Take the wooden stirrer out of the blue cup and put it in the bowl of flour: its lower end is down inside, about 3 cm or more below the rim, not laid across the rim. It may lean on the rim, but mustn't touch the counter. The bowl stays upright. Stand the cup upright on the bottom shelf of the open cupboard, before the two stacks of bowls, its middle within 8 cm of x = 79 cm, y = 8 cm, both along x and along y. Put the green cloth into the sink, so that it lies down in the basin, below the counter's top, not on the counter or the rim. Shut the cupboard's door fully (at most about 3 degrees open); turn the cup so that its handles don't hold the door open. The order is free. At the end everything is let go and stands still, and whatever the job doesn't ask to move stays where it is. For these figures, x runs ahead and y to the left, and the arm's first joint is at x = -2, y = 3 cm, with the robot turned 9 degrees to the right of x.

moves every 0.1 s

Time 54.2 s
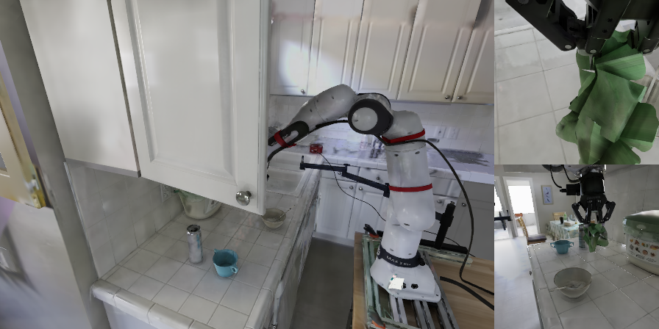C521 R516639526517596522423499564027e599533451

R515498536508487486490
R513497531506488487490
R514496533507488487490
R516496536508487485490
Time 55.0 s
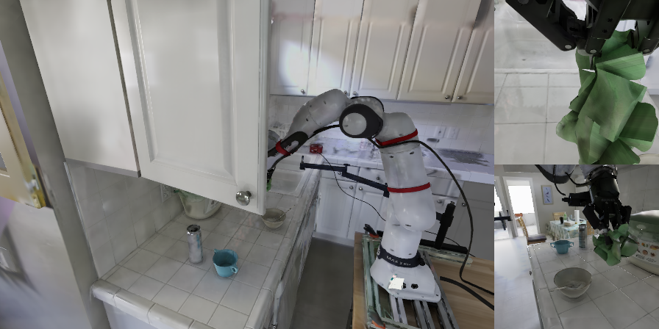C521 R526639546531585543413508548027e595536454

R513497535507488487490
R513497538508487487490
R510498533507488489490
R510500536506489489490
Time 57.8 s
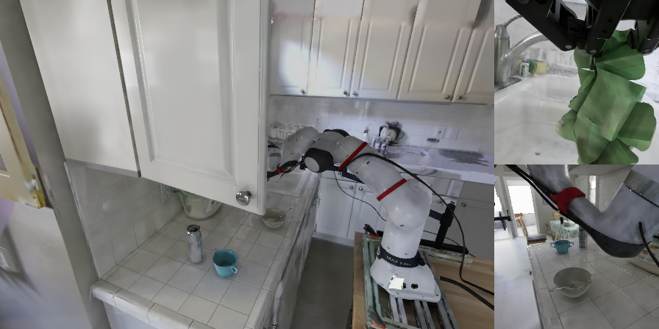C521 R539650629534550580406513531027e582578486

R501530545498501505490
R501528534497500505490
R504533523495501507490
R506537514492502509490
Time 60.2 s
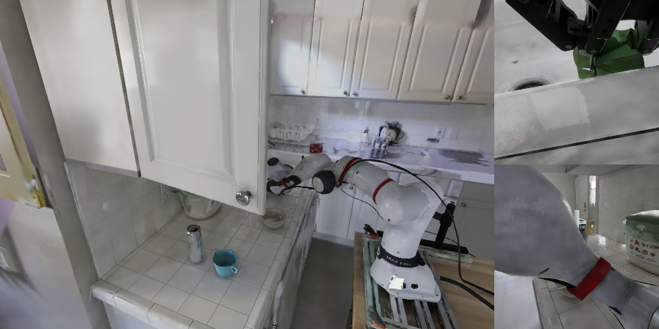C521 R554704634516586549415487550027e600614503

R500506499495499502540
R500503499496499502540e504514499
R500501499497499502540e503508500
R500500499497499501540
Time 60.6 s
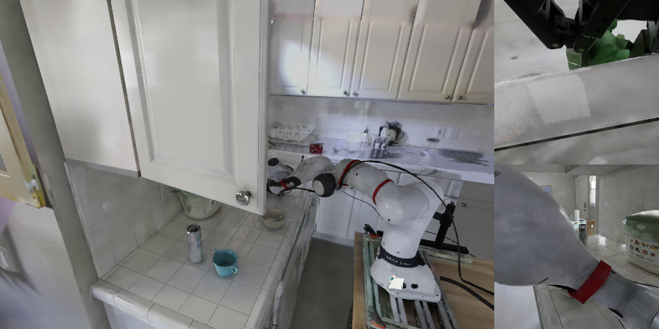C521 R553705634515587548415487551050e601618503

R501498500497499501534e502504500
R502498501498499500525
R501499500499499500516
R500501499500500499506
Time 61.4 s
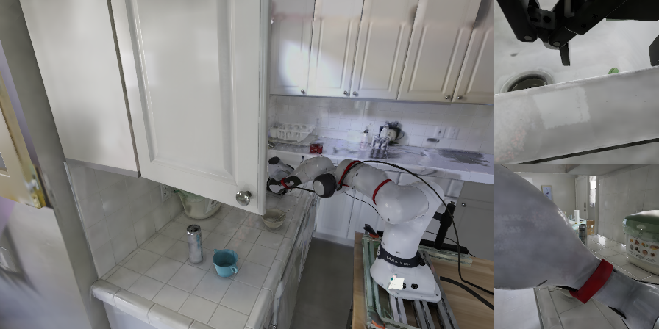C521 R554705634514588546414488550080e601619503

hold
hold
hold
hold
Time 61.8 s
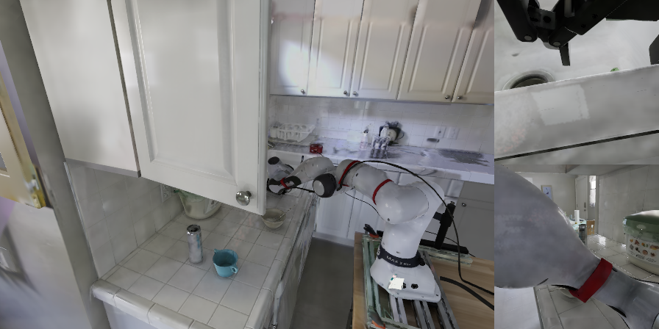C521 R553705634515587546414488550080e601619503

hold
hold
hold
hold
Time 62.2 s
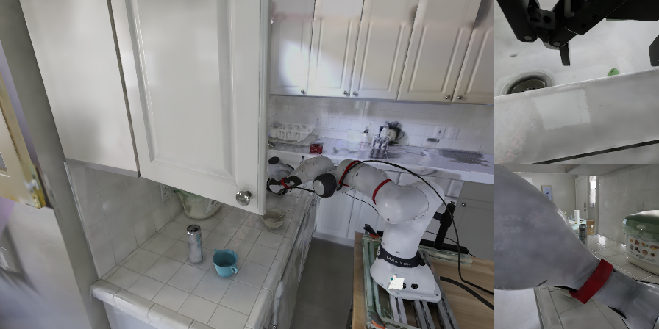C521 R554705634515587546415487551080e601619503

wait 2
R497479502506498495500
R494458503512496490500
R486439504515494486500
R482427501516493483500
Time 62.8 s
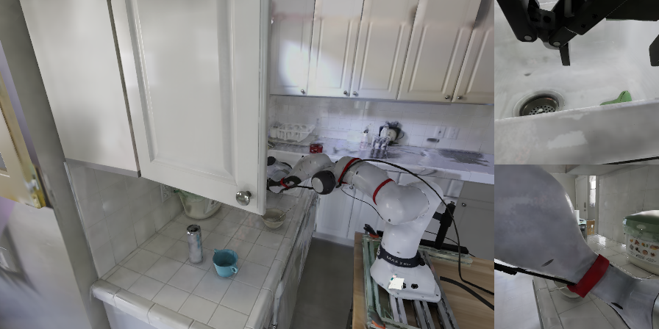C521 R551698637518581556412489546080e599614503

R482423499515493482500
R484425498515493482500
R491434488512494484500
R496442478509496485500
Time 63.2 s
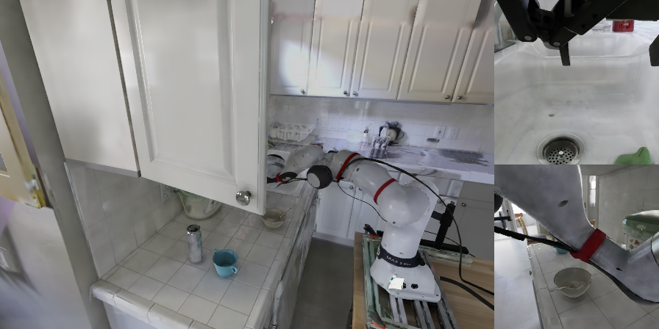C521 R539673638525565572406498535080e590601498

R503455465505498489500
R509465456501499493500
R514472451498500495500
R517477447497499497500
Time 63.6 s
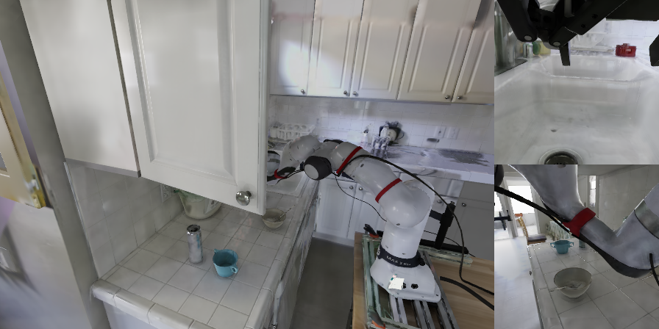C521 R534663629528558576405504532080e584586491

R518479444496499498500
R518481441495499499500
R519486452495500500500e499443465
R519486452495499500500e502446464
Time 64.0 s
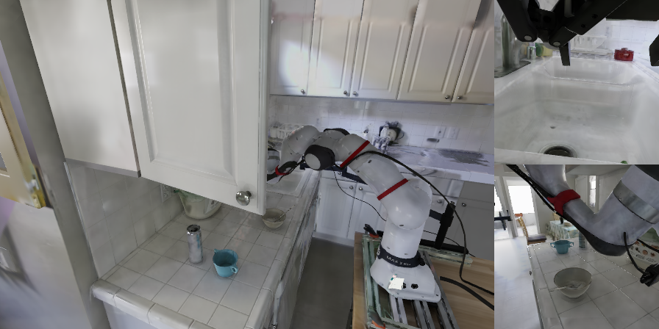C521 R532657617528558576405507530080e581572482

R519486451496499500500
R518485446495499501500
R518487455496500501500
R517486454496500501500
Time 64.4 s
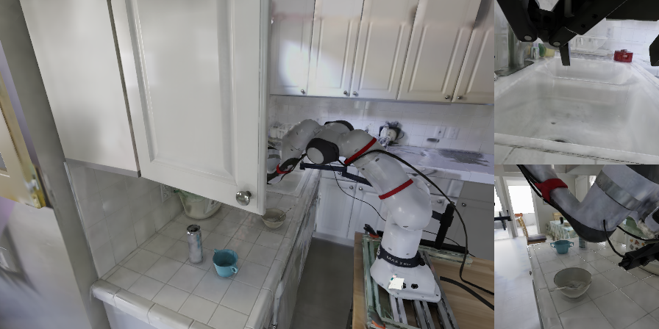C521 R530654606528559576404508529080e580563475

R518485452496500501500
R518484448496499500500
R519487457496500500500
R519487454496500500500
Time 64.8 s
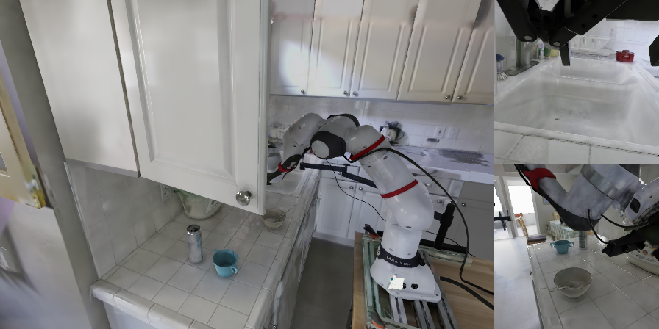C521 R528650595525560576404508526080e581556468

R519487452496501499500
R518486447496501499500
R519489457497501499500
R517490455497501499500
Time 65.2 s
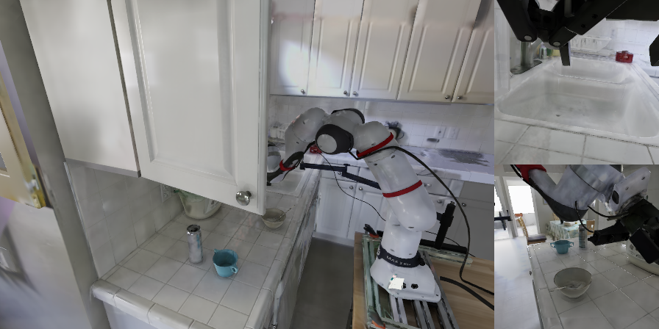C521 R526646584525560576404509525080e583550462

R517492454496500499500
R515492449496500499500
R513493445496500499500
R511494442496500500500
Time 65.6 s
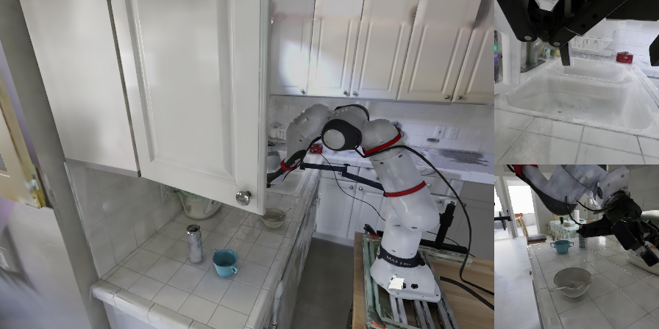C521 R523644572524560576403510523080e585545456

R510496441496500500500
R509498442496500499494
R509499443496500499494
R508501445496499499500
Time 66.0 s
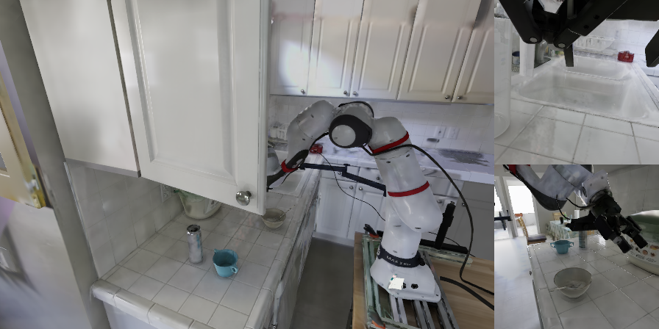C521 R518643557523561576403511521074e587541450

R507503446496499499500
R507505447496500499500
R506506447496500499500
R510505461496501499500
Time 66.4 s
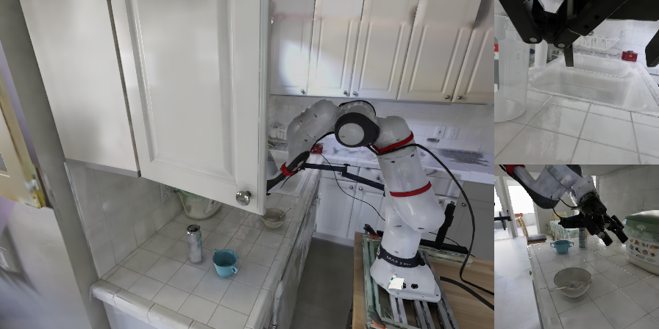C521 R513643545522561576402512518074e587540446

R510506461495501499494
R509508460495501499494
R506509454495501499495
R509508461495501499500
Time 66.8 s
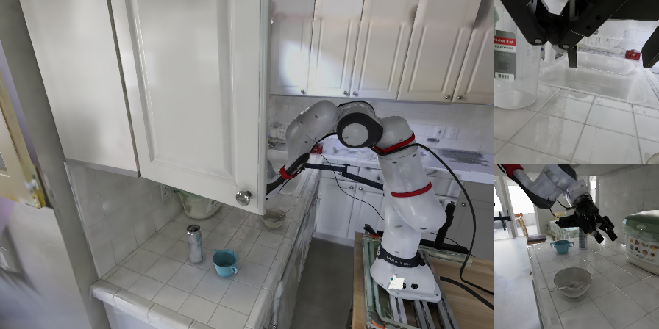C521 R508645533520562576402513516068e587539443

R508508460495501498500
R507509459495501498500
R505510455495502498500
R507508464495502499500
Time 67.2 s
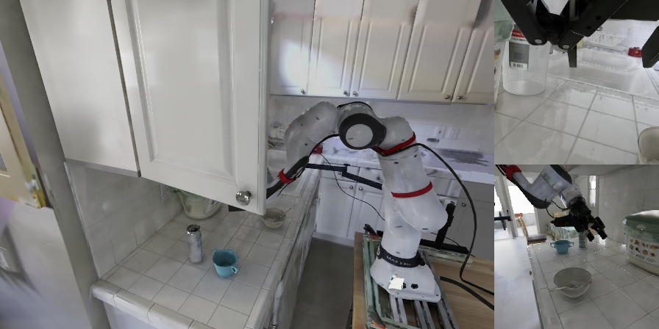C521 R504646522519563575402514514068e586540440

R505508464496502498493
R502508464496501498493
R499509459496501498495
R501508468496502498500
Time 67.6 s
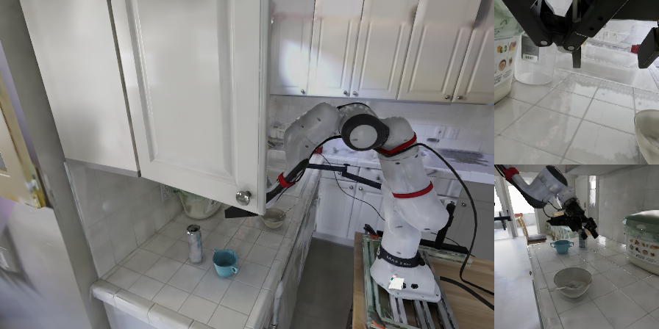C521 R500648510518564575402515511061e585540437

R499510467497502498500
R497511466497502498500
R495513461497501498500
R498511469497502498500
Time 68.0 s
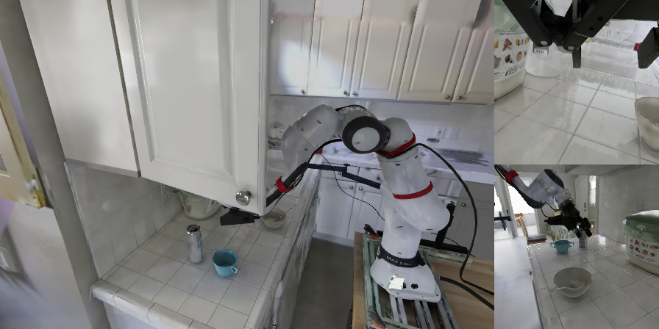C521 R496649500517565574402515510061e584541434

R497511468497502498494
R496511467497502498494
R493512462497501497500
R497510471497502497500
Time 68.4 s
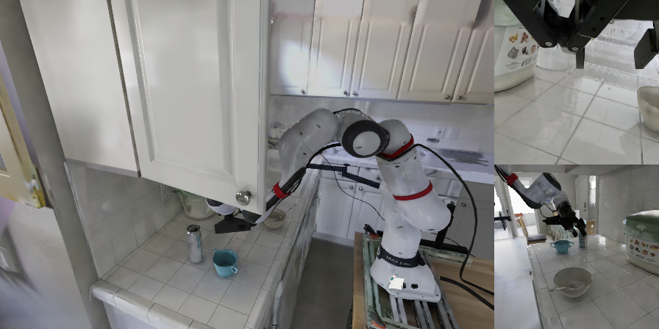C521 R491651489516565574402516508055e581543431

R496511469497502497500
R495511467497502497500
R493512462497501497500
R496510470498502498500
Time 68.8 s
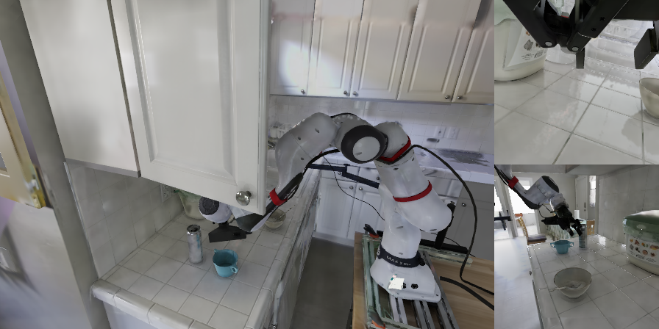C521 R486653479516566574402517506055e578546428

R495510469498501497493
R494511468497501497493
R491512463497501497495
R495510471497502497500
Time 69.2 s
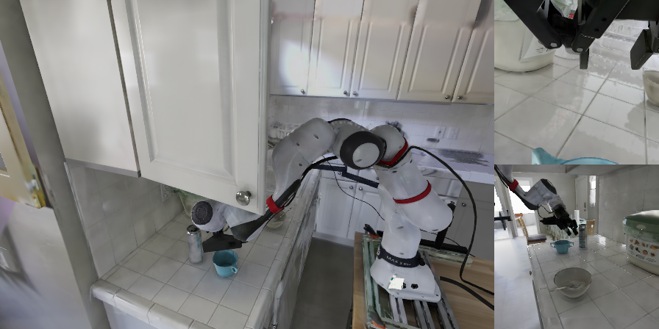C521 R482655468515566573402517504048e575550425

R494510469497502497500
R493510467497501497500
R490511462497501497500
R494509471498501496500
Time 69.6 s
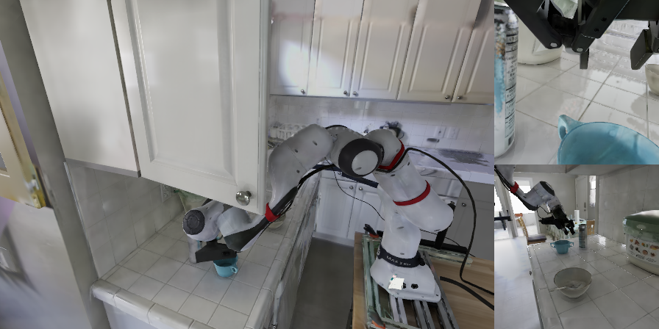C521 R477657458514567573402517503048e572554421

R493510469498501496493
R491511467497501496493
R489511464497500496495
R492510470497500496500
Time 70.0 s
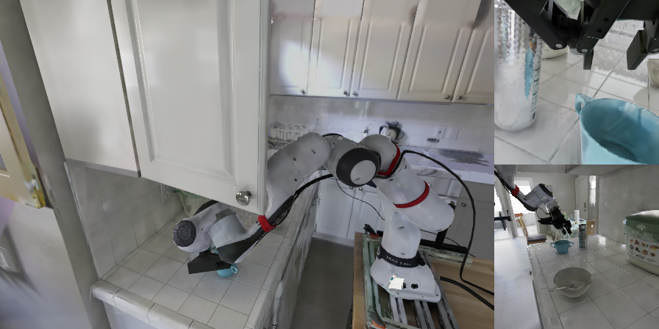C521 R473658448514567573402518502041e569560418

R493509473497500496500
R494508478497500495500
R495507481497500495500
R496506483497500495500
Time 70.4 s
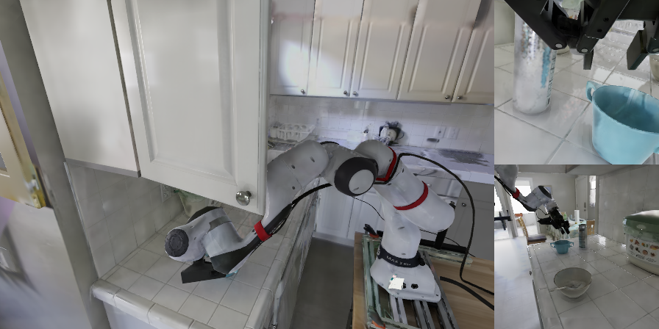C521 R469660441513568573402518501041e567565415

R498506485497500496500
R499506487497500496500
R501505489497500496500
R501505490498500495500
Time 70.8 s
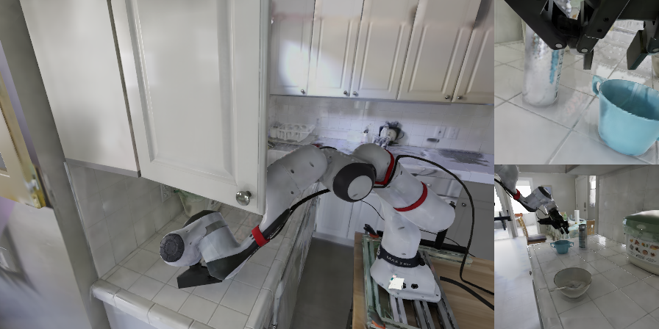C521 R467661437513568572402518501041e566568413

R502504490498500495500
R501505490497500495500
R502504492497500496500
R504504495497500496500
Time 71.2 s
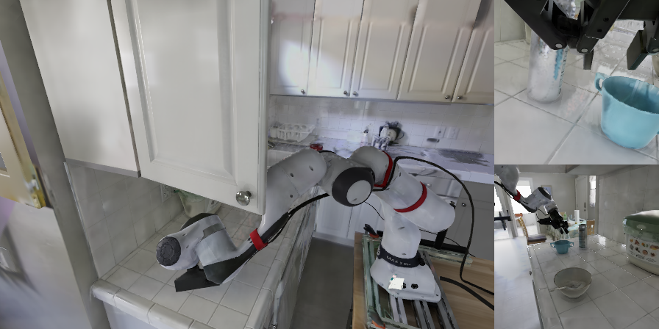C521 R466661435513568572402519501041e565570412

R505503497498500496500
R506502498498500496500
R506502498498500496500
R506502499498500496500
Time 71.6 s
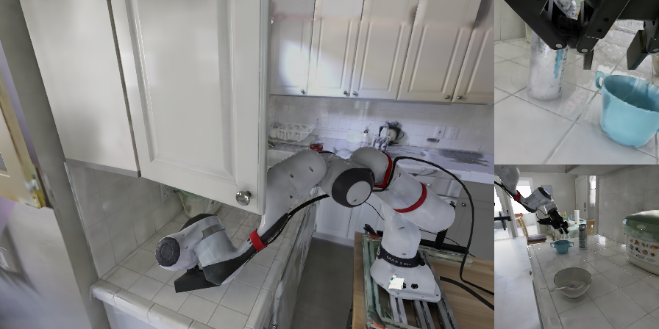C521 R466662435514568572402520501041e565571412

R505502499498500497500
R503501500
R502500501
R501499502
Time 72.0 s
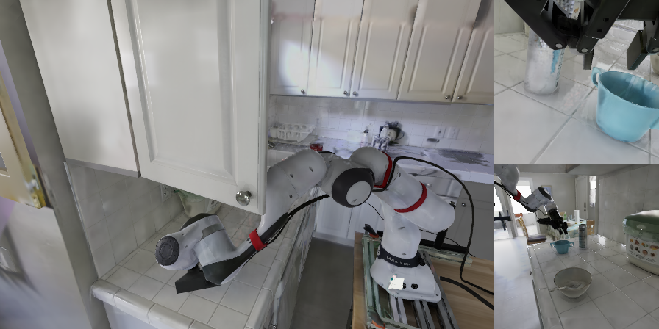C521 R467662434516569571402522500041e565571412

R500499502
R500499502
hold
hold
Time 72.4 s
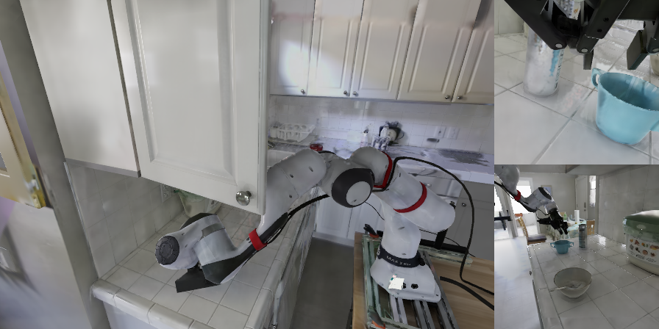C521 R467662435516569571402522500041e565571412

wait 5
R502512508
R503521514
R504525516
R503527518
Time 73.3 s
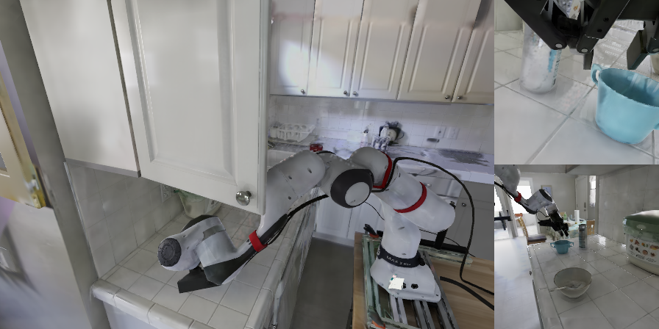C521 R468666438516568571403523500041e564571413

R503525517
R502521516
R501516511
R500514510
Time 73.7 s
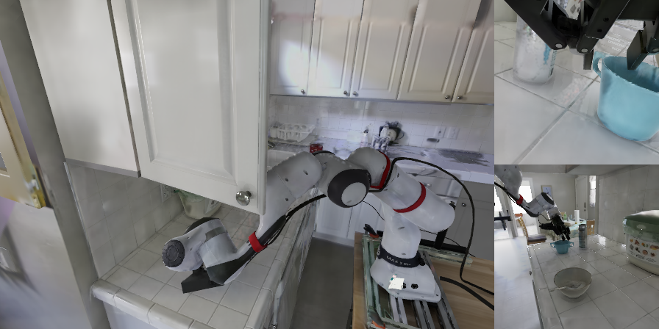C521 R469670442517569571403524500041e564572414

R500512508
R500512508
R500512509
R500512509
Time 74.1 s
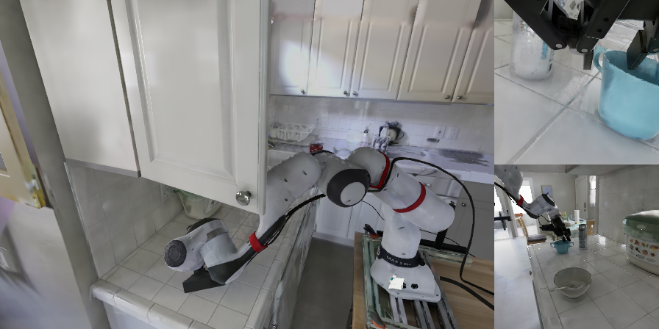C521 R470673444517569570403524500041e564572415

R499512509
R499510507
R498508505
R498506504
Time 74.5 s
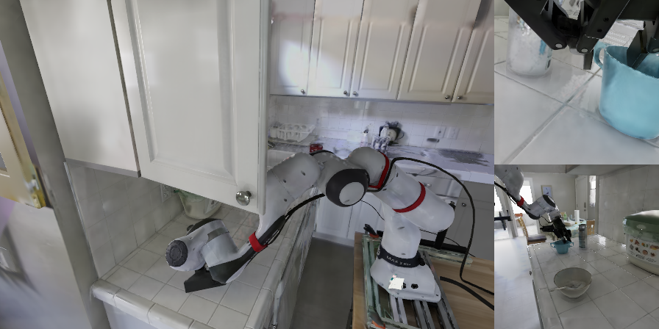C521 R470674445518569570403524501041e563572415

R498505503
R497505503
R497505503
R498504502
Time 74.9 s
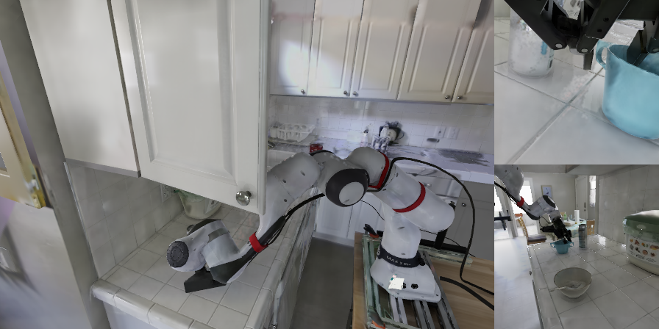C521 R470675446516569571403523500041e563572416

R500503501
hold
hold
R500499498
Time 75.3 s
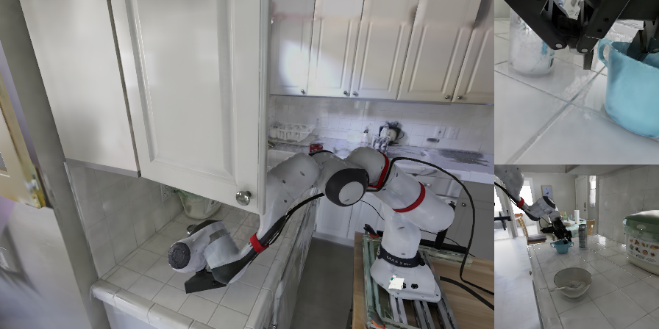C521 R470676446515569571402522500041e563572416

R500499498
hold
R500498500
R500498500
R500498500
R500498500
hold
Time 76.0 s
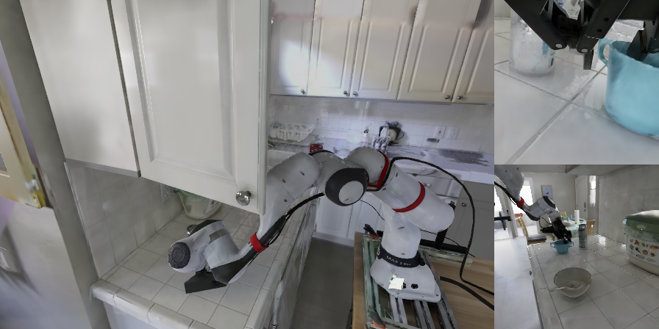C521 R470676446515569571402521500041e563572416

hold
hold
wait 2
R501500500500500499460
R501500500500500499460
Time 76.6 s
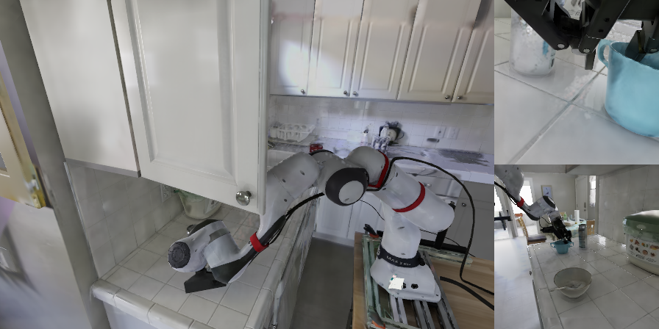C521 R470676446515569571402521500032e563572416

R501500500500500499463
R501500500500500499473
R501500500500500499483
R501500500500500499493
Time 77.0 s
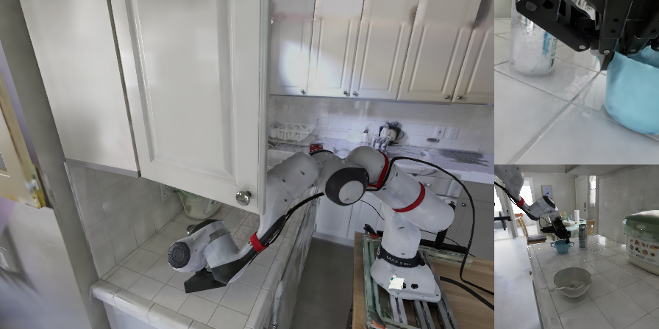C521 R470676446515569571402521500007e563572416

R501500500500500499493
R501499500500500499493
hold
hold
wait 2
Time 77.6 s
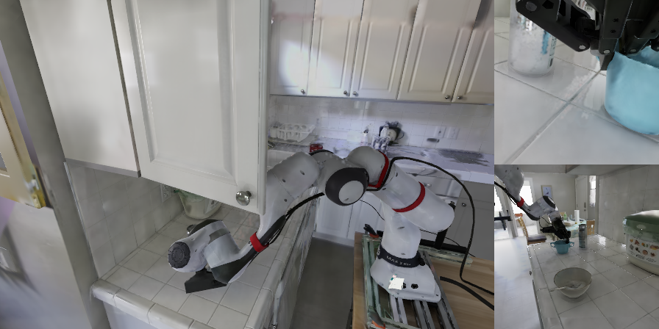C521 R470676446516569571402522500007e564571416

R509484496
R518468492
R524459489500497500493
R527455488500493500493
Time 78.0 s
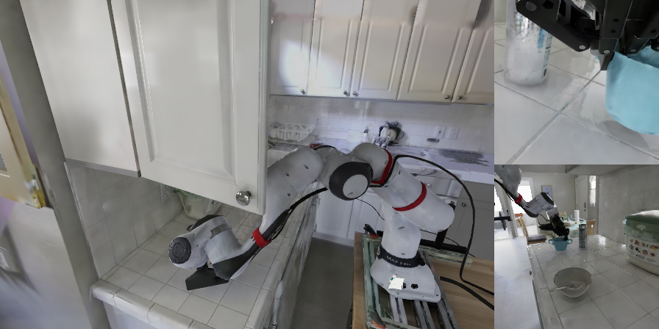C521 R472669444515569571403522499007e566566416

R524462490500485500493
R520472494501479501493
R516482496500474501493
R515488497500473501493
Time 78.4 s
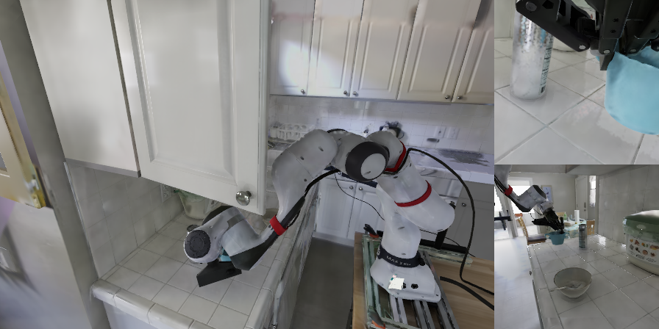C521 R475660440502568573404523481007e574553416

R515490497499472500493
R514489496499472500493
R514488495498471500493
R513487494498471500493
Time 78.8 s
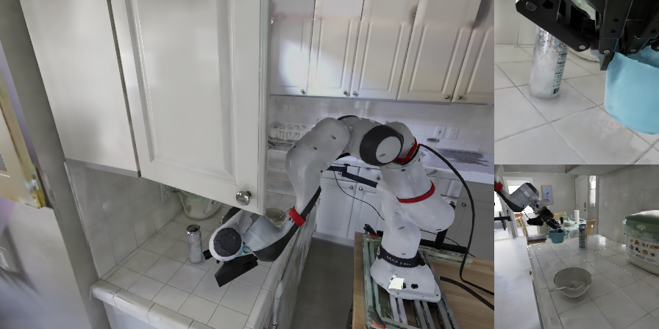C521 R476657439482568571413523456007e582544418

R514487495498472500493
R514486496498472500493
R513485496498472500493
R512484496498473500493
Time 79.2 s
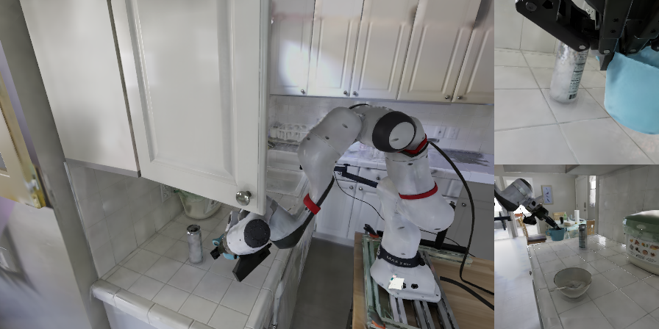C521 R477653437463568564429523434007e591536422

R512479496497474500493
R511475496497474499493
R509467495498475499493
R508462495498476499493
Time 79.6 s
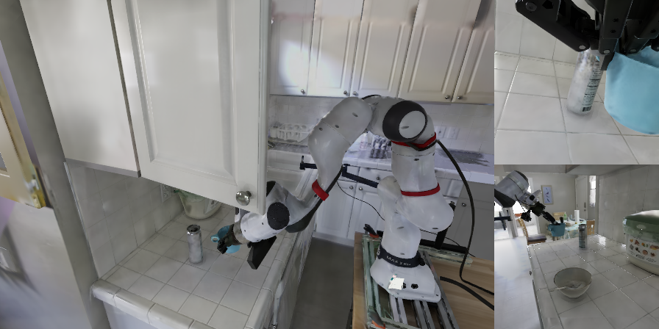C521 R477646435449568552448523418007e600530426

R507455495498478500493
R506450495498479500493
R505443495498480500493
R503438495498480500493
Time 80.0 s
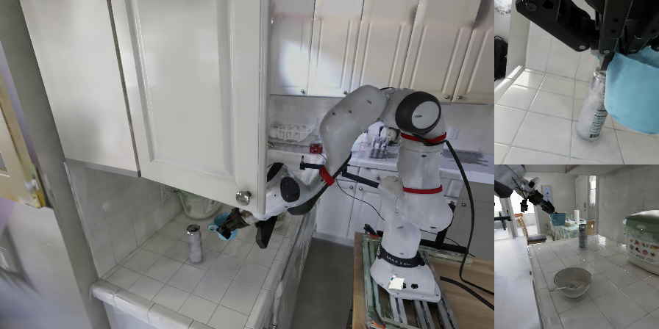C521 R476630434439568541466523409007e610526429

R502433495498482499493
R501430494498483499493
R501427494498483500493
R500427493498483500493
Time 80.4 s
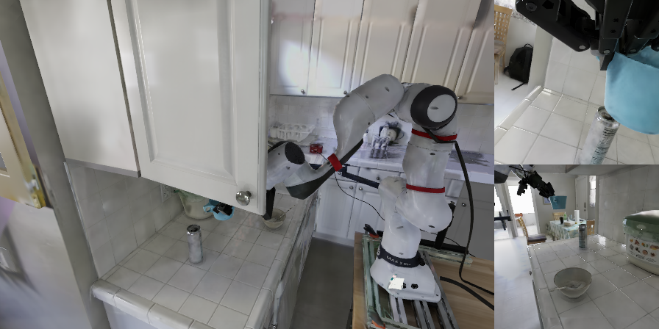C521 R475609432434569530481524405007e622522431

R499427494498483501493
R497427494498483501493
R495425493498483501493
R491423493498483502493
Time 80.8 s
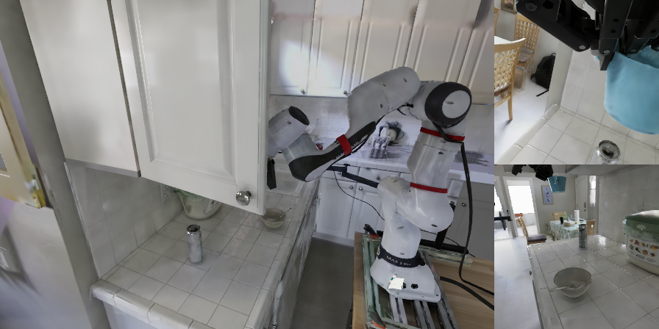C521 R474587431431570518498523403007e631521434

R490423494498484501493
R489423495499485501493
R488423495499485500493
R487423495500485500493
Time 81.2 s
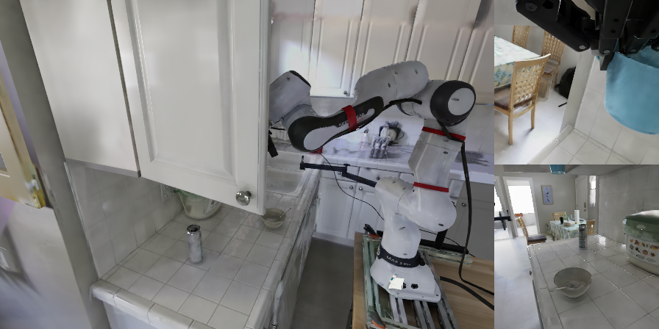C521 R473567429428570507512522403007e636521437

R486422495500485500493
R485422495500485501493
R486444497499489501493
R487467499500494501493
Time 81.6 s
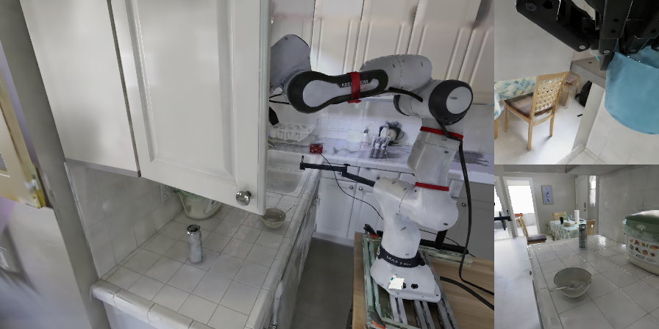C521 R472543428428569495528522406007e635521439

R487487501
R486497500
R486499501
R487498502
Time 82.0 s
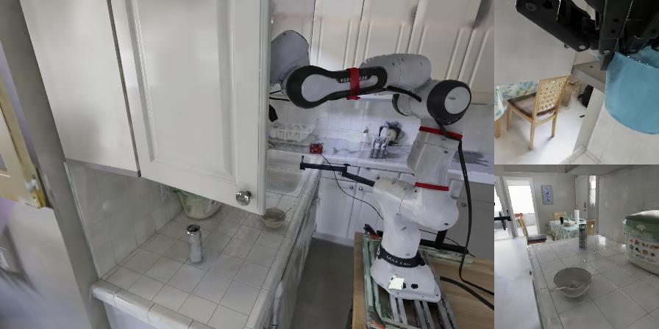C521 R471542427429570494529522407007e634521439

R489496502
R493496502
R497497500
hold
